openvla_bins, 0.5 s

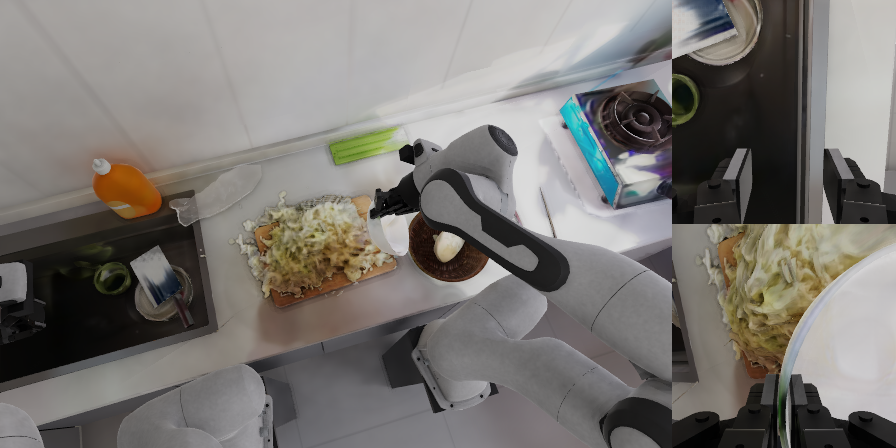R 95 -25 963, -57 35 74, 82 17 54, 6. L -595 179 847, 0 38 92, 28 89 -37, 36. Camera 1372, 0 -38 -93

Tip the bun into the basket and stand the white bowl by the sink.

71 140 134 125 178 125 0 128 128 128 128 128 128 109
